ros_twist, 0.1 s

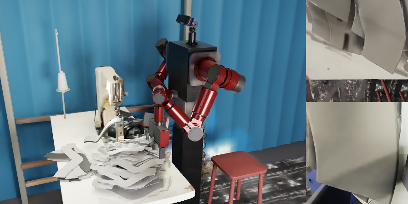R 285 108 45, 24 23 -94, 72 -69 1, 65. L 377 438 148, 0 0 -100, 2 -100 0, 78. Camera 852 1680 889, -32 -88 -34, -94 34 0

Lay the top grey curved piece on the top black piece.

right_twist: {linear: {x: 0.000, y: 0.000, z: 0.000}, angular: {x: 0.00, y: 0.00, z: 0.00}}
right_gripper: {position: 0.064}
left_twist: {linear: {x: 0.000, y: 0.000, z: 0.000}, angular: {x: 0.00, y: 0.00, z: 0.00}}
left_gripper: {position: 0.078}
